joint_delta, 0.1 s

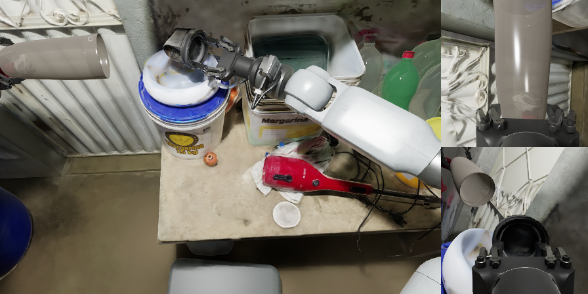R joints 52 55 -85 87 78 5 -12, 664 109 411, 50 85 -17, 79 -36 50, 56. L joints 69 58 -16 -79 -62 -12 41, 573 522 432, 66 0 -75, -74 -13 -66, 74. Camera 114 10 925, 47 3 -88, 7 -100 0

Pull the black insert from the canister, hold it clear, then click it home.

R530513454500317554543533 L498501498501501498499459
